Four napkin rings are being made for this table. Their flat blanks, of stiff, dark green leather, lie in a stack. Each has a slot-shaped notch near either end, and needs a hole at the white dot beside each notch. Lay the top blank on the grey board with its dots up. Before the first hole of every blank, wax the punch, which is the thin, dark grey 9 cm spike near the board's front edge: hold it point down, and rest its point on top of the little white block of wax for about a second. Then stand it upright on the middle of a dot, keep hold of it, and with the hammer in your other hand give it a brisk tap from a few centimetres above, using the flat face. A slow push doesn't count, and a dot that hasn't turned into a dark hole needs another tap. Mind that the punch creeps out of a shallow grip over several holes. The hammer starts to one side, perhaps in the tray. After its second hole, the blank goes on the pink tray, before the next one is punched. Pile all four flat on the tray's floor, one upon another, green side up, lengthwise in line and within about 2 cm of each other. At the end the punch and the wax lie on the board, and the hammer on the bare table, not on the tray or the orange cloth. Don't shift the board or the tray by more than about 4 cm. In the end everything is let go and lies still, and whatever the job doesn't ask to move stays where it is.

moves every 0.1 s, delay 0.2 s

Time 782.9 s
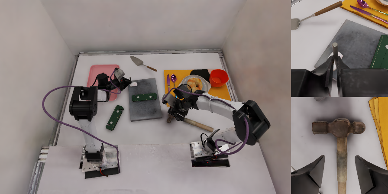C561 R544728341470595513540500592057 L472719400582516555557497418008

L507466507512505497493
L507463507512505497493
L508462507512505497493
L507462506511505497493
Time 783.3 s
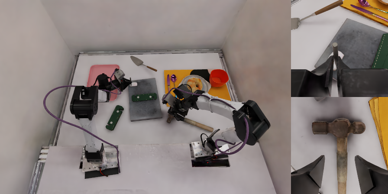C561 R544728341470595513540500592057 L472721400582516556557497418008

L508463506511505497493
L507465506511505497493
L505469506509504498493
L503477503507502499493
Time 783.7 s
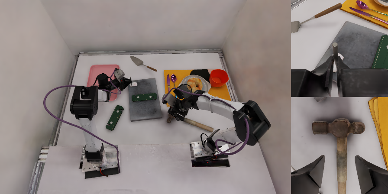C561 R544728341470594513540500592057 L473718400583513554555499416008

L501485501504501500493
L500490500
L499496501
hold
